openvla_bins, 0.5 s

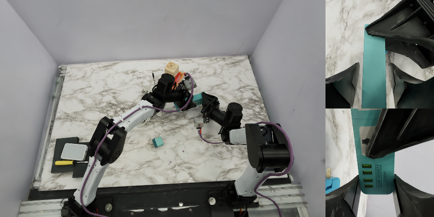R 194 -46 911, -70 -51 50, -16 -57 -80, 50. L 145 -39 905, 92 -5 39, 28 77 -57, 50. Camera 889, -1 -45 -89

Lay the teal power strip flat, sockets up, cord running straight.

128 128 128 128 128 128 23 113 129 121 127 128 128 152
